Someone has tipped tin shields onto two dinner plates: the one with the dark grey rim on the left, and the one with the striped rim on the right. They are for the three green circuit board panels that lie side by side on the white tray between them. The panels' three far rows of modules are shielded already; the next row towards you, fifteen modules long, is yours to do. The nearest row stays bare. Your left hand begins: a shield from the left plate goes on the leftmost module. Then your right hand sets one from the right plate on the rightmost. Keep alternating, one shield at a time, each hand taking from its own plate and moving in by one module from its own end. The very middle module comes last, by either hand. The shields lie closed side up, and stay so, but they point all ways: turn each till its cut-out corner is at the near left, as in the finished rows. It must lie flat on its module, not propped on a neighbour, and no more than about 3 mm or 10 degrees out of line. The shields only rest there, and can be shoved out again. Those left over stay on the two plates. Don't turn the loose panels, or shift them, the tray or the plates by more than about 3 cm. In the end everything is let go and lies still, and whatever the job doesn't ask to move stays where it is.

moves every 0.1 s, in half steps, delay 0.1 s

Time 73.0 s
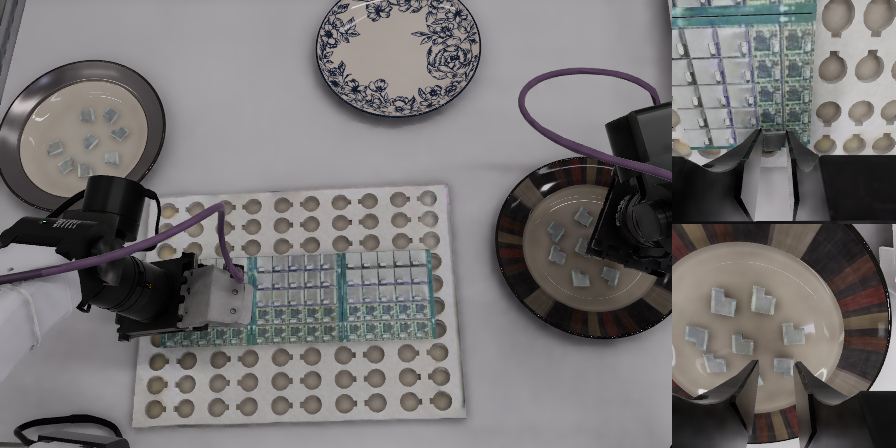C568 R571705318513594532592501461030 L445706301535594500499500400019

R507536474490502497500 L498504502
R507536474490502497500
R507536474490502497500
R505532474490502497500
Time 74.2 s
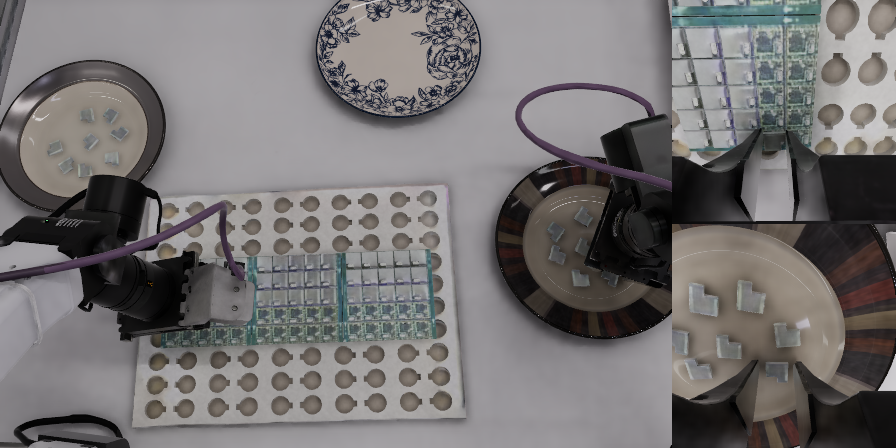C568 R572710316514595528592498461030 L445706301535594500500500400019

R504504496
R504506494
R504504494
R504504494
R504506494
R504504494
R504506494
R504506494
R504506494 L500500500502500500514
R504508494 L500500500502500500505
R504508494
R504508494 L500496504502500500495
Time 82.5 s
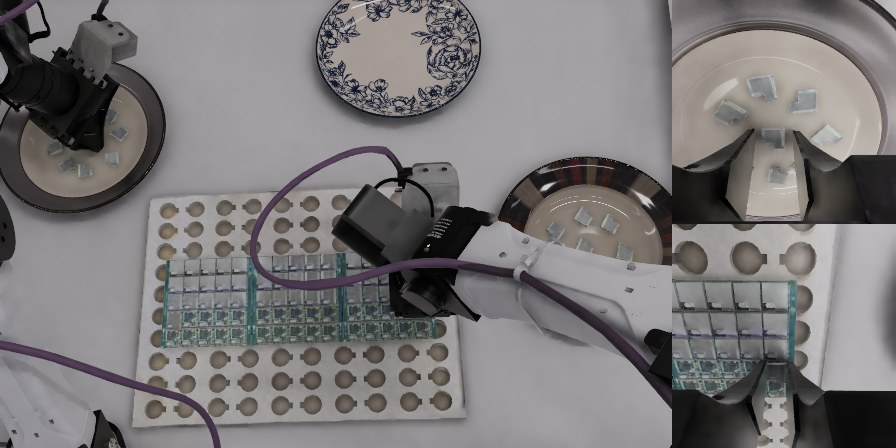C568 R515707306499594535600500501016 L409710365523594524575498434031

hold
hold
hold
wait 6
R502500500500498500514 L500502500500500500495
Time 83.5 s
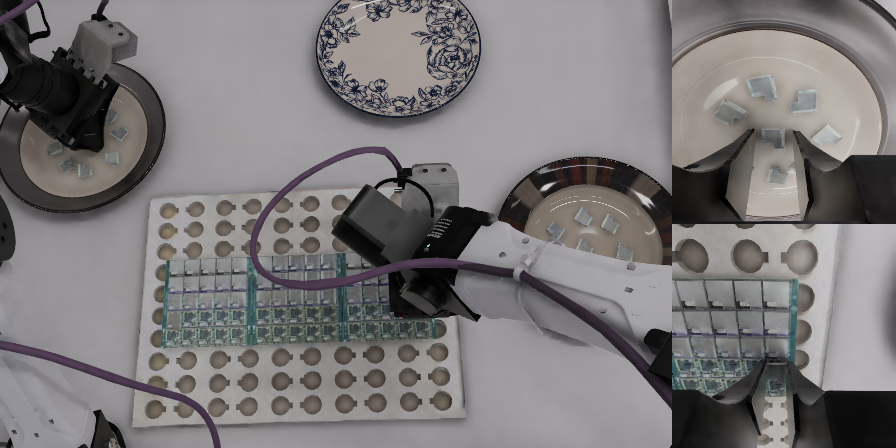C568 R515707306499594534600501501016 L409710365523594524575498434031

R502500500500498500506 L500500500500500500495
L500500500500500500492
L504500498498500498492
R498496502 L504500496498500498492
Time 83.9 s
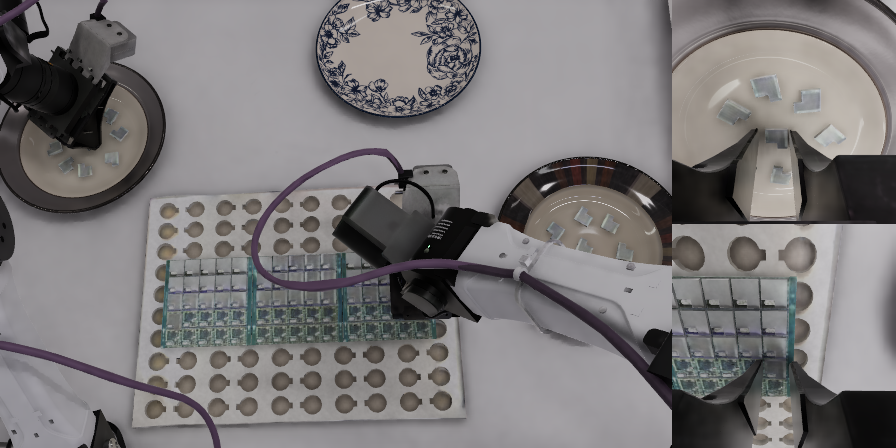C568 R515707306499594534600500502022 L408710365523594525575499434023

R498496502 L506500494498500498492
R498496502 L506498494496500498492
R498496502 L506500494496500498492
R498496502 L506498494498500498493
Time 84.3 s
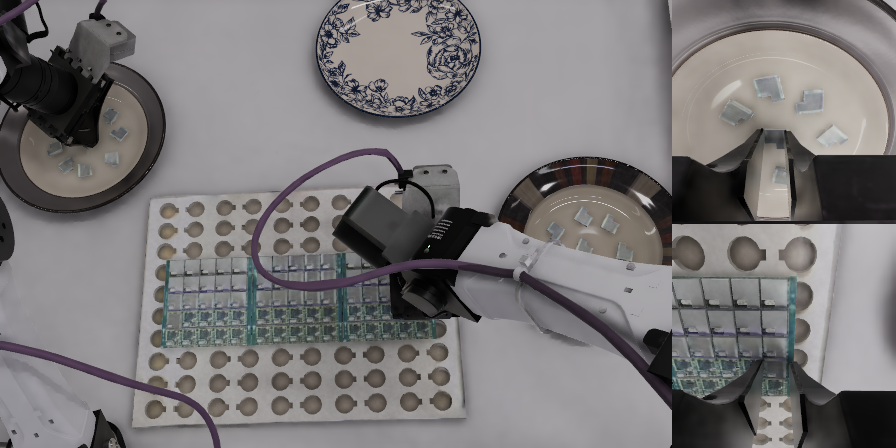C568 R515707306499594534600500502022 L408710366523594526575500434016

R498496502 L506498494498500498495
R498496502 L506498496498500498506
R498496502 L506498496
R498496502 L504498496
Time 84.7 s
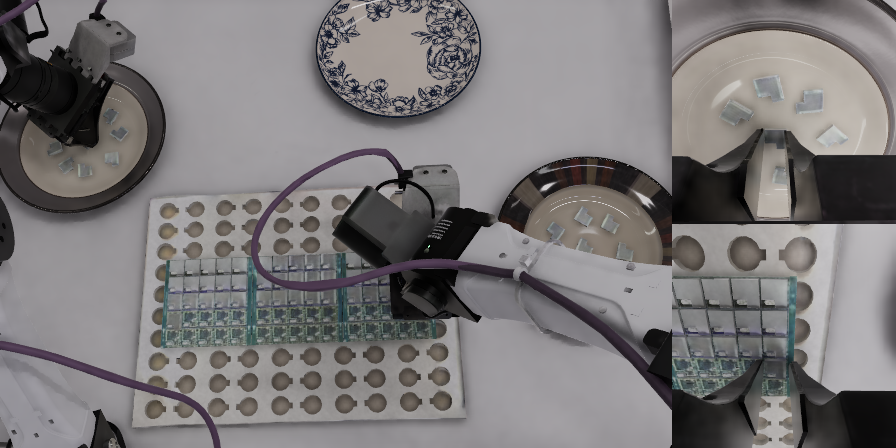C568 R515707306499594534600500502022 L408710366523594526575500434016

R498496502 L502498496
R498496502 L502498496
R498496502 L502498498
L504498496
R498496502 L502498498
L502498498
L502500496
L504498498
L504500498
L502500498
L502500496
R494482504502502506500 L500480502504500500500
R492468506506502510500 L500460506508500502500
R490456508509502514500 L499436510514500503500
R491452510509502514500 L495412518522498507500
R507462514506506510500 L499386514531490510500
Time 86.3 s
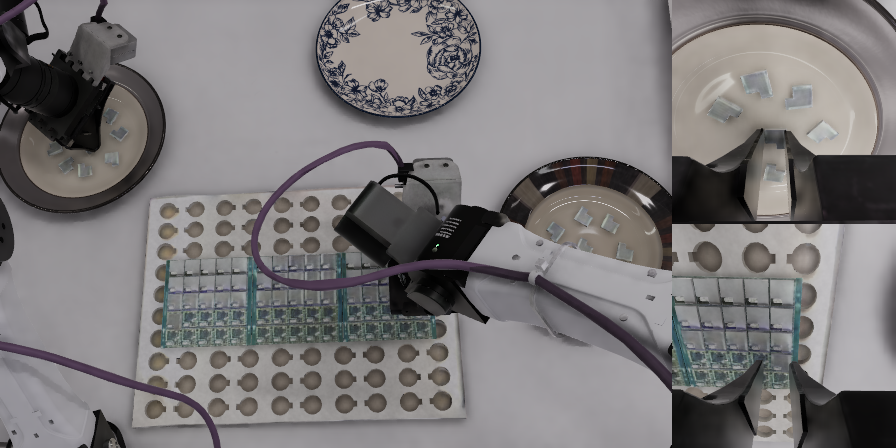C568 R513701307493592538600506502022 L409708363525594523575496434016

R523470517502512506500 L506368508537482510500
R549480526498522500500 L523376479534468508500
R574486532496530496500 L538390464534458508500
R600496537490540493505 L553422437526446505500
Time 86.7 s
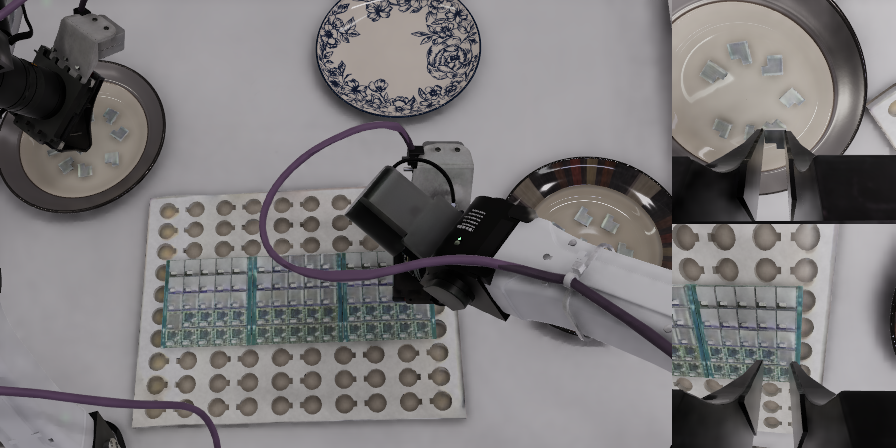C568 R516696311492591541599510497022 L414695354523593530581500441017

R612504534487546489505 L558442425520438503500
R622514534483552489506 L560466415516430503500
R626520532483554489500 L562480411516428503500
R622528534486556493500 L564496411516428503500
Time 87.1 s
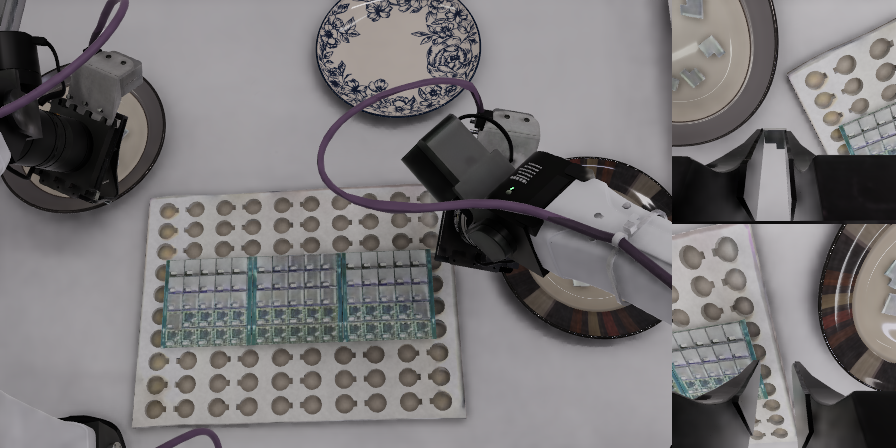C568 R530695318502592538597507478028 L426692335517593532591497459016

R618534534490556495500 L562504415516430503500
R608542531490552497500 L556516427514438505500
R601550527490550497500 L551528435512444507500
R583554524492542498500 L542530452512452509500
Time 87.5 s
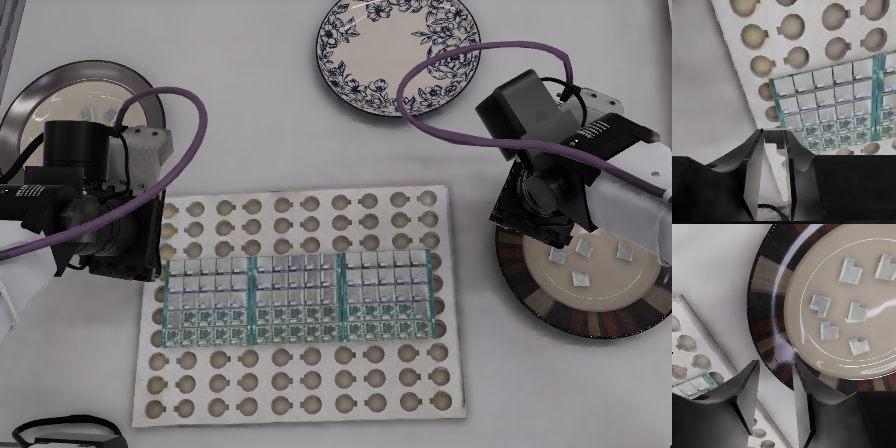C568 R546696325512593534589506454029 L439696312510595529598496482017

R571558520492538498500 L532528464512460509500
R549552510492526498500 L518512497518468509500
R530544504494520498500 L507502520520474507500
R518536499496512498500 L498492538524480505500
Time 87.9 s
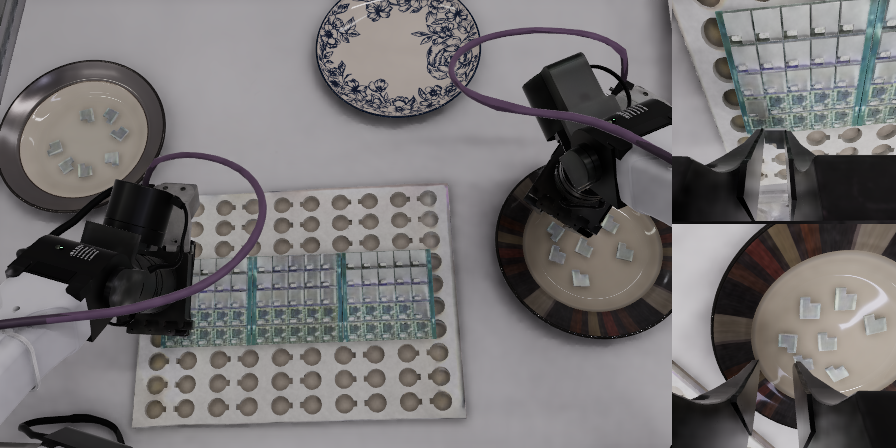C568 R556701330516594531580506440029 L446702298503597524600498495017

R512532493494510498500 L494488544524484505500
R514530491494508496500 L494488546524488505500
R514528491492508496500 L496486548524492505500
R513528489492508496500 L496486548524494505500
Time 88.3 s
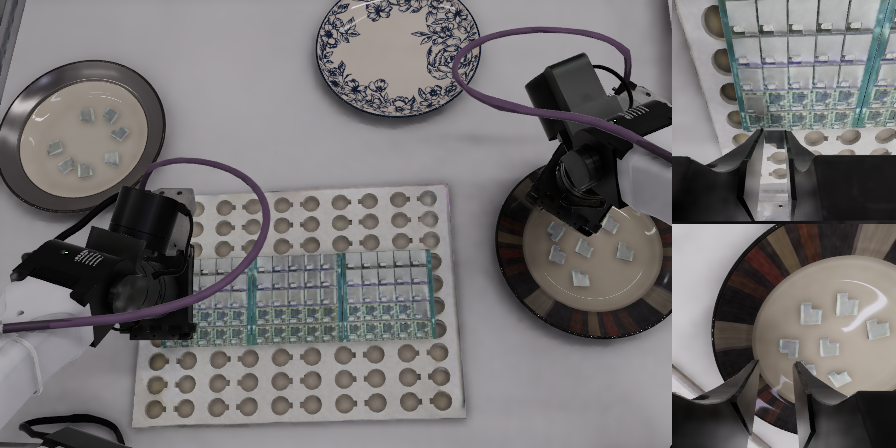C568 R556701330516593532580507440029 L445703298502597524600499499017

R513528489492508496500 L496484548524494505500
R513524489494508496500 L496486546524494505500
R510516494496506498500 L500486538520496503500
R506506498 L501490528514498501500
